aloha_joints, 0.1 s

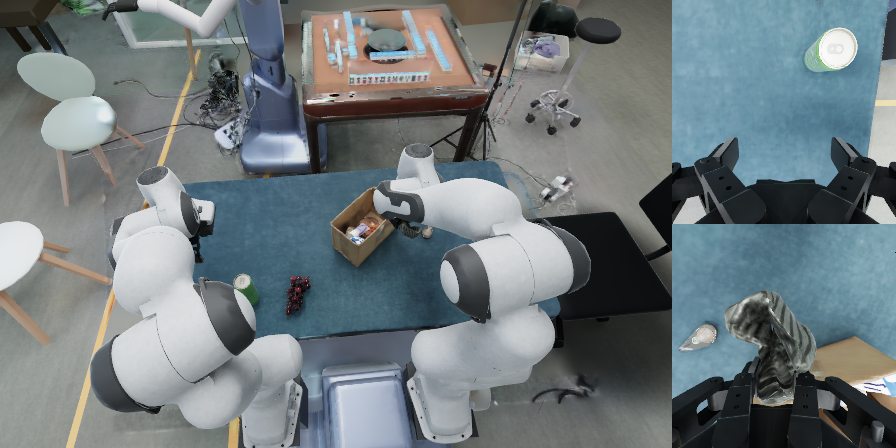R joints -7 -5 15 -140 2 135 116, 465 -189 191, -1 0 -100, -43 90 0, 27. L joints 13 -20 14 -146 6 126 65, 374 440 249, 0 0 -100, -100 -4 0, 85. Camera -181 38 1169, 56 -1 -83, -5 -100 -2
[0.224, -0.344, 0.244, -2.544, 0.099, 2.204, 1.131, 1.00, -0.124, -0.088, 0.258, -2.451, 0.026, 2.357, 2.027, 0.32]

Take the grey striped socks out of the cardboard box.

[0.224, -0.344, 0.244, -2.544, 0.099, 2.204, 1.131, 1.00, -0.136, 0.043, 0.250, -2.547, -0.009, 2.590, 2.014, 0.00]
